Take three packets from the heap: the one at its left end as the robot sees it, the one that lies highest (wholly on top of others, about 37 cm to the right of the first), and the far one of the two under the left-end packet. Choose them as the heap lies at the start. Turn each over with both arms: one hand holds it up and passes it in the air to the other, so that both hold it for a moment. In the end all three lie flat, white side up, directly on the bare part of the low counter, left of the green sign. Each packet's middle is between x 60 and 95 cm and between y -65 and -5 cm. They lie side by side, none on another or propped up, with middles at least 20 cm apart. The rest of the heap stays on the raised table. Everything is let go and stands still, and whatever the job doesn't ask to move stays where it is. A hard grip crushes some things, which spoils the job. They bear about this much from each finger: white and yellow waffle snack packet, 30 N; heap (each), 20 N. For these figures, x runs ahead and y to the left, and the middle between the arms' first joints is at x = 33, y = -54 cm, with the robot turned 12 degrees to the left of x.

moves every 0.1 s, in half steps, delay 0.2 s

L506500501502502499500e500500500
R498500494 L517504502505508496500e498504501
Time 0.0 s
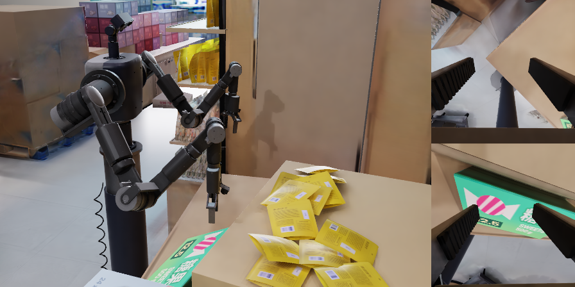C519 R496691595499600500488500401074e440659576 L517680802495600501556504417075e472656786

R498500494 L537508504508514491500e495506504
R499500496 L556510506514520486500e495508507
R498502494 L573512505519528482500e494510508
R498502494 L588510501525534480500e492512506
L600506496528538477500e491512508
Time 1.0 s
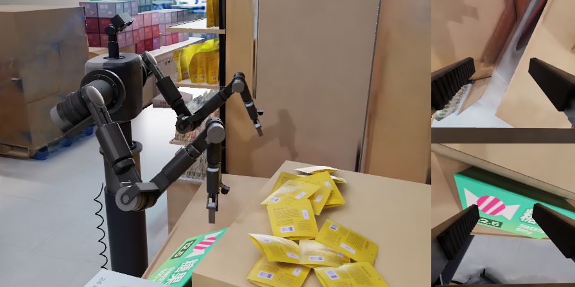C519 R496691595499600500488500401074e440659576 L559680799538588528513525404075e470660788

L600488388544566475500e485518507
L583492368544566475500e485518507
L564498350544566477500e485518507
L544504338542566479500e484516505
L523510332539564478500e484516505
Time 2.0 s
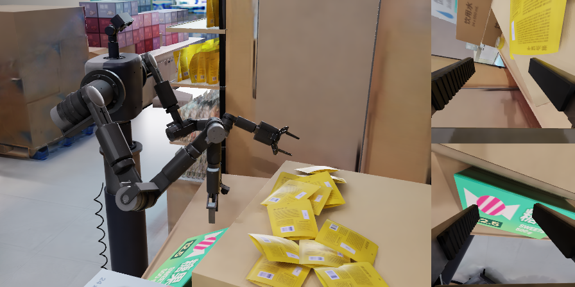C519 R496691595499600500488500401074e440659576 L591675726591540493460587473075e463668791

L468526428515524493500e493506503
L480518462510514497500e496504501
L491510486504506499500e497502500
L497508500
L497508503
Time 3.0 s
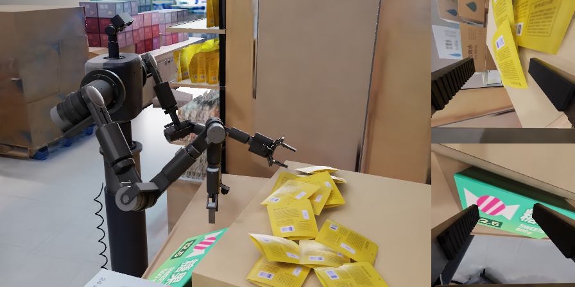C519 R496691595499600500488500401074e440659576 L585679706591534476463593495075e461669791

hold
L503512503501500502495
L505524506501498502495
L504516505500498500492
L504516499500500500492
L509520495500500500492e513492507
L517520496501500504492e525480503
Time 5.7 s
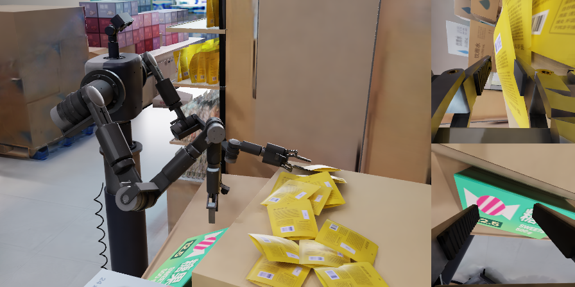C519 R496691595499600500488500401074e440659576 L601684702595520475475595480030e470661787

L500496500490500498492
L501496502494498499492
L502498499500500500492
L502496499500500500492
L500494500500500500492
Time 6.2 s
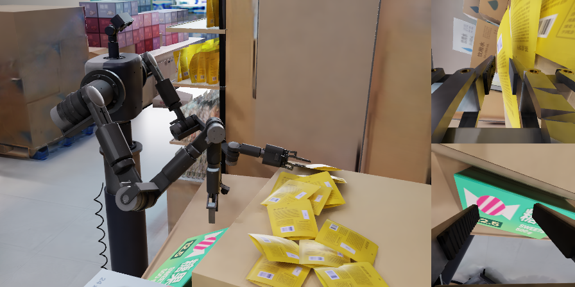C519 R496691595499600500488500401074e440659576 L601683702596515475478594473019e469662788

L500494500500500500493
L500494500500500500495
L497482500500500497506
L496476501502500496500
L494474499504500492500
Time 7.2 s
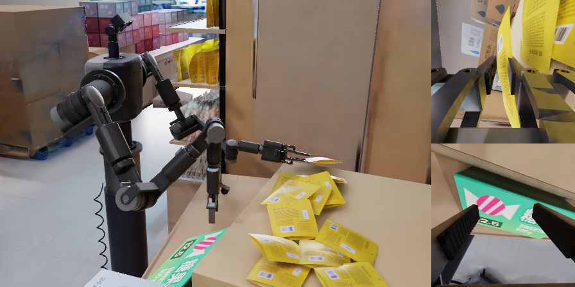C519 R496691595499600500488500401074e440659576 L599675702596509475485596475017e469662789

hold
hold
L492496496500502497500e496504501
L470482488501504492500e485516510
L440466480499506486500e471530518
L409450474496510480500e454544529
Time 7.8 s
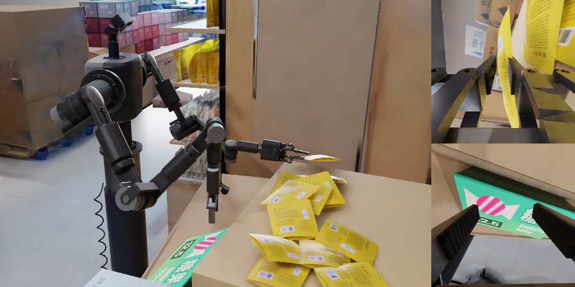C519 R496691595499600500488500401074e440659576 L599673702596506474487596475017e469663790

L384436478494512477500e441554538
L366424491493512475500e430556544
L356416504491510474500e424554546
L356412519487508474500e423548545
L366414532487504477500e425542541
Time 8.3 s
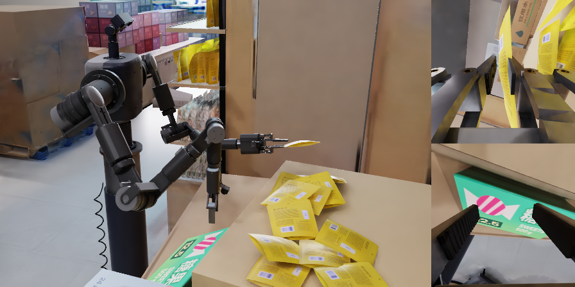C519 R496691595499600500488500401074e440659576 L574656697593486466504596472017e457674797

L385424537488502482500e434532536
L413440535489502486500e447522527
L448464524494500492500e468514518
L480490511e488506507
L496500501
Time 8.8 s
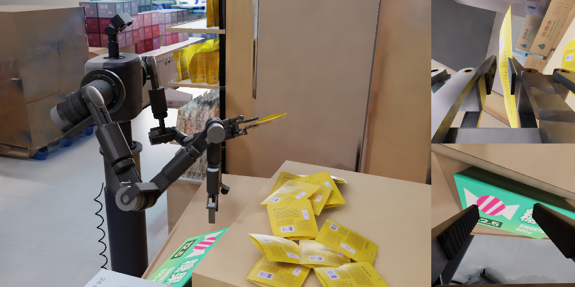C519 R496691595499600500488500401074e440659576 L541633704586463466523589461017e440683807

hold
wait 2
R509500514503498497500e502502506
R539496551513496487500e507506518
R574488600527492476500e509512534
R600470648541490464500e513516551
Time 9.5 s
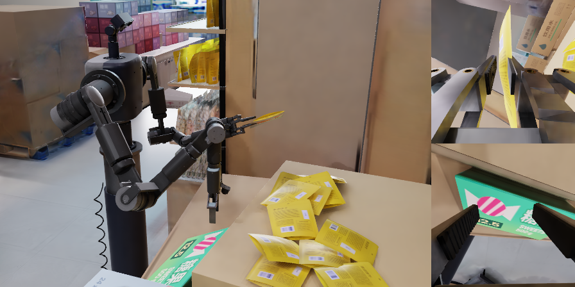C519 R498691597501600502489502401074e440660577 L540633705586463466523589461016e438684808

R613442686551492458500e515518565
R615406711561494455500e517518574
R606366718570494456500e516516580
R587334705574498461500e516512583
R567312677573500466500e513508582
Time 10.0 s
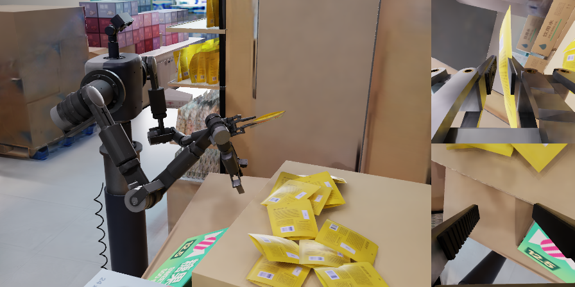C519 R523678635531587539502541409074e443663589 L540633705586463466523589461016e438684808

R548310641570502472500e509506575
R534326602562502478500e506504565
R518366563547502485500e504502549
R508420532528502493500e503500529
R503470513512500498500e502500512
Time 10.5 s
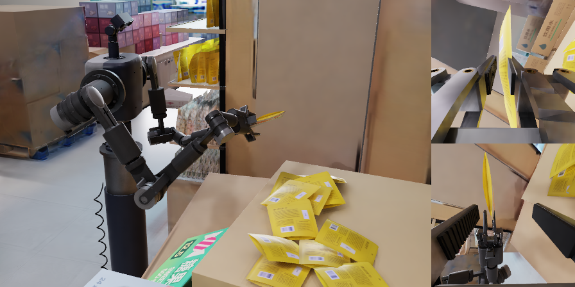C519 R540628678551530580522586454074e446665609 L540633705586463466523589461016e438684808

R501494504
hold
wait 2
R506504508500500500495
R514508517500500500495
R515510521500500500495
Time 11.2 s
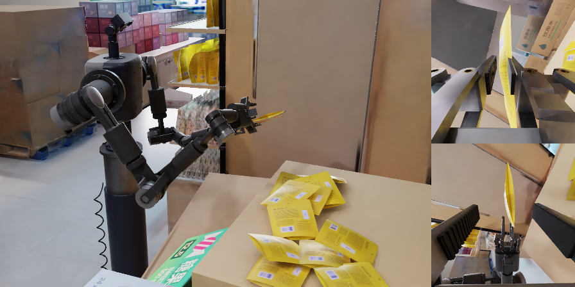C519 R541621681552522583524589461074e446665612 L540633705586463466523589461016e438684808

R516510523500500500492
R516510523500498500492
R515510521500498500492
R513506516500500500495
R510504515
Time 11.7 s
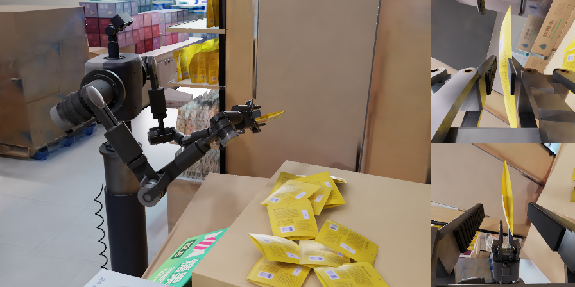C519 R546624686552522583523589462062e446665615 L540633705586463466523589461016e438684808

R510504518
R510504518e504496499
R507504515e505496496
R506504513
R507502512
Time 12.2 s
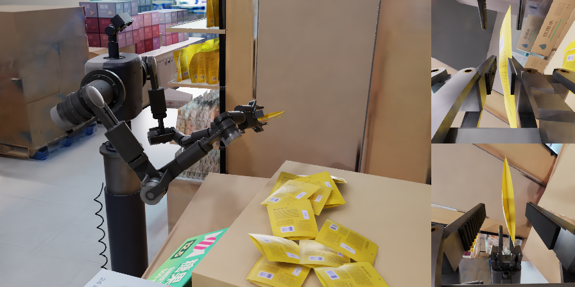C519 R548625690552522583524589462059e447664617 L540633705586463466523589461016e438684808

R508502509
R506502511
R505502509
R505502509
R503502507
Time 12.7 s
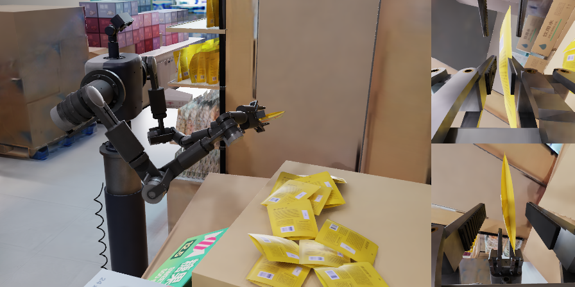C519 R550626693552522583523589462059e447664618 L540633705586463466523589461016e438684808

R503502507
R502502506
R502500506500500500495
R504500505500500500495
R504500505500500500492
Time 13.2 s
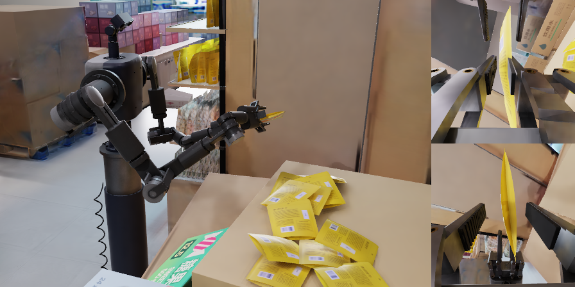C519 R551626695552522583523589462058e448663619 L540633705586463466523589461016e438684808

R503500503500500500492
R501500504500500500492e504498492
R501502504500500500492e502498490
R503502503497500500492
R504500505500500500492
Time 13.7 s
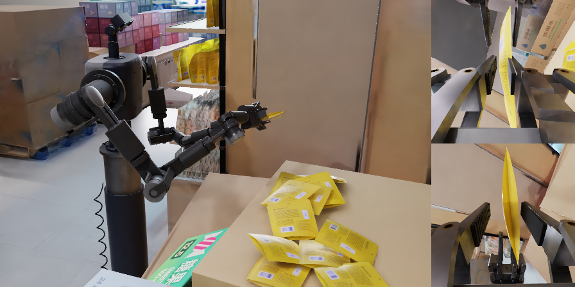C519 R552626696552522583523589462046e448663620 L540633705586463466523589461016e438684808

R504500505500500500492
R503502503500500500492
R501500504500500500492
R501500504500500500492
R501500502500500500492
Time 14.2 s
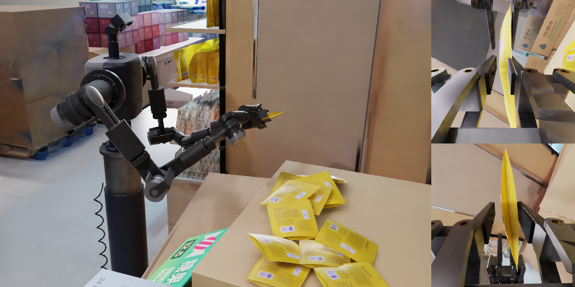C519 R552627696552522582523589461032e448663619 L540633705586463466523589461016e438684808

R501500502500500500492
R500500500500500500492
R500500500500500500495
R500500500500500500495
R500500500500500500506
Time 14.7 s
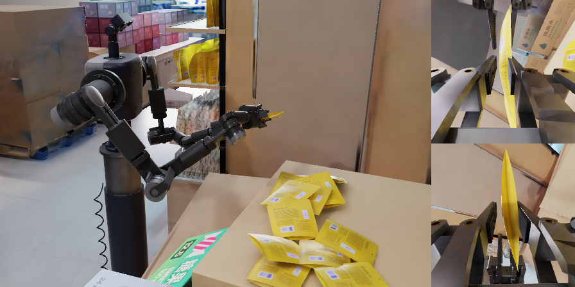C519 R553627697552522582523589461027e448663619 L540633705586463466523589461016e438684808

L498500501500500500540
L497500503500500500540
L498500501500500500540e479508494
L500500500500500500521e480508491
L503502503498500501509
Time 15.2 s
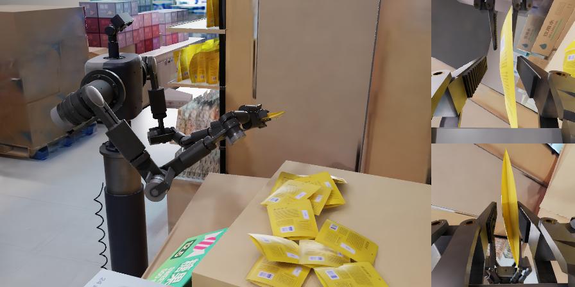C519 R553627697552522582523589461026e448663619 L540633705586462466523589461051e438684808

hold
hold
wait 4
L494506505502500499500e497500513
L481524524505502496500e497500547
L461546544508508494500e495494592
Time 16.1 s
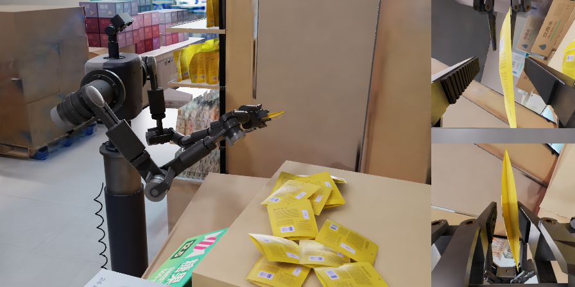C519 R553627697552522582523589461026e448663619 L539633705586462466523589461065e436684809

L445564563512512493500e494486629
L434572571513514494500e494472644
L430570572515516496500e494460644
L431562567513516497500e496452632
L443550557512514498500e498454605
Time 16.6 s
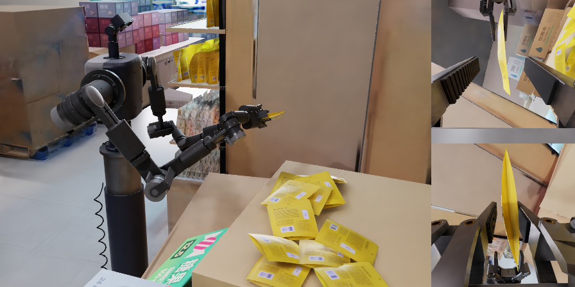C519 R553627697552522582523589461026e448663619 L529643717581460457525590463065e435682830

L464532535508510501500e497468567
L487514516e497486528
L495504504
hold
hold
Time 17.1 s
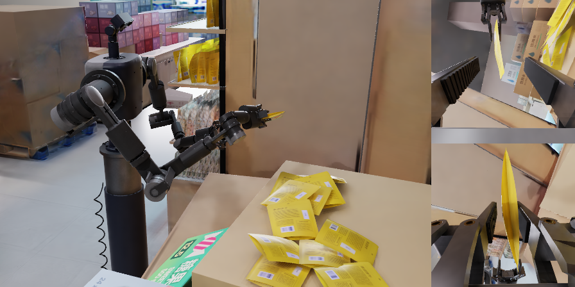C519 R553627697552522582523589461026e448663619 L517653728576463447522592468065e434674852

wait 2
R498506504497500500500e500500500
R495524517490498498500e499500498
R491548530481496495500e497502497
R486572543470496491500e495502497
R481594549460494489500e493504495
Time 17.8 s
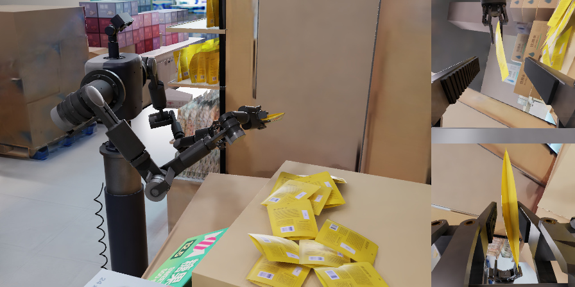C519 R552631699552526582524587457026e448663619 L517653728576463447522592468065e434674852

R472610551453490487500e493504495
R466620551446488482500e492504491
R461628544441486476500e490506488
R458632537438482471500e489508486
R455630527435480465500e489508483
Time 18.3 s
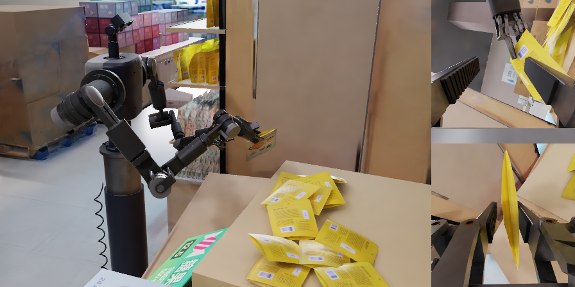C519 R546658711552551569539558428026e447664618 L517653728576463447522592468065e434674852

R451622519434476461500e489506480
R449612513433472459500e490504482
R449600510433468456500e492504481
R446584510438464452500e492502478
R444570510440462451500e493502475
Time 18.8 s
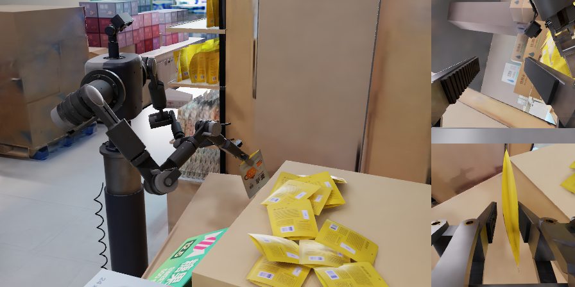C519 R537688716561565546561498421026e444665614 L517653728576463447522592468065e434674852

R440558512442460451500e495500475
R436544519448458452500e497500477
R432536521455458454500e497498474
R426530524460460458500e499498477
R426526524464462459500e499498480
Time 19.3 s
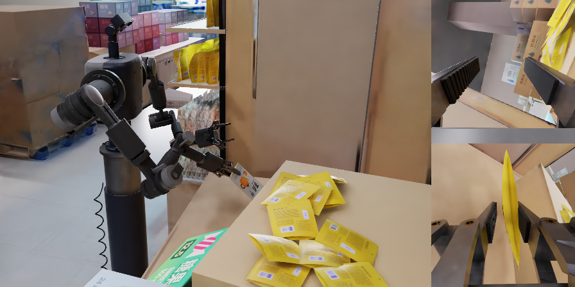C519 R523704719576554536565434463026e442666608 L517653728576463447522592468065e434674852

R429520524469464466500e499498483
R434518520474468472500e500496484
R443512515481474477500e501496486
R458510511488482482500e501498492
R475506507494490489500e501498494
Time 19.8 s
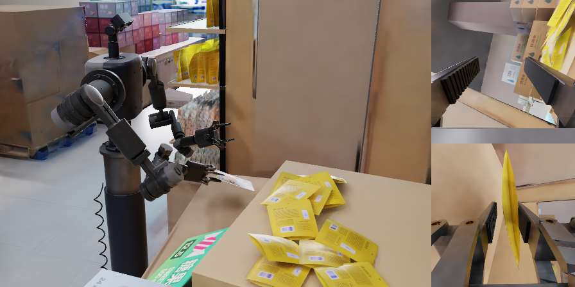C519 R504710726578539549540409508026e442665603 L517653728576463447522592468065e434674852

R488502502497496497500e500500497
hold
hold
hold
hold
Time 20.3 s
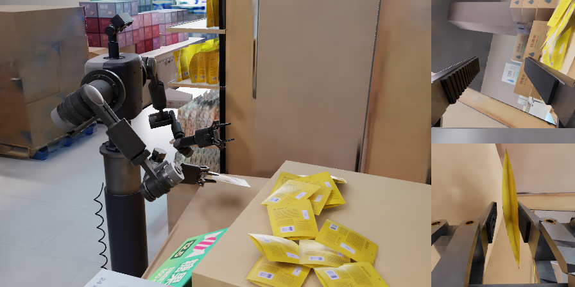C519 R499711727577536553533407515026e442665602 L517653728576463447522592468065e434674852

R500512497
R499524496
R499518496
R498520494
R498524494
R499520496
R497520497
